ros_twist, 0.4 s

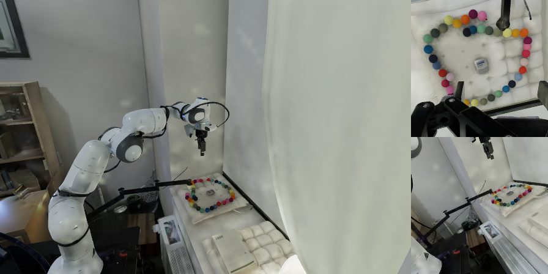R 607 391 389, -2 9 -100, 2 100 9, 86. Camera 392 -695 896, 21 92 -34, 98 -22 0

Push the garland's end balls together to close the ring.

twist: {linear: {x: -0.003, y: -0.007, z: 0.017}, angular: {x: -0.01, y: -0.04, z: 0.16}}
gripper: {position: 0.086}
